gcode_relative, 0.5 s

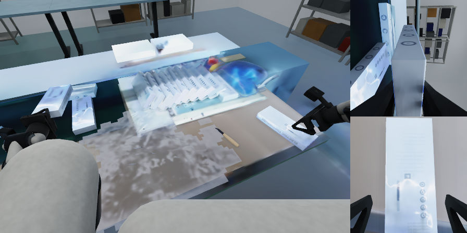R 513 -424 88, 50 26 -83, 55 -83 7, 90. L 511 535 135, 95 27 -16, 15 3 99, 29. Base. Camera 63 61 583, 69 1 -72, 0 -100 -1

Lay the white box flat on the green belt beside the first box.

T1 G91 G1 X-1.7 Y1.0 Z-1.8 A0.1 B0.2 C0.2 S89.7
T2 G91 G1 X5.0 Y17.8 Z-10.9 A-1.5 B2.6 C6.6 S14.7
